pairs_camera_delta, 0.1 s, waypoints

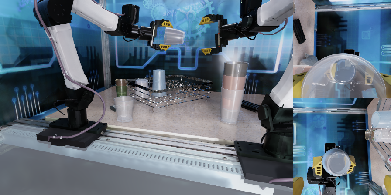R 230 -249 754, -70 -7 71, 12 97 21, 92. L 100 -267 806, 98 6 20, 11 -95 -28, 71. Camera 294, 0 -96 -27

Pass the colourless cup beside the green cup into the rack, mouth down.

R: position x=-4 y=-13 z=+1 rotation rx=+2.5 ry=+0.7 rz=+4.0 grip=+1 | L: position x=+13 y=-7 z=-3 rotation rx=-0.6 ry=+1.0 rz=-3.3 grip=-41
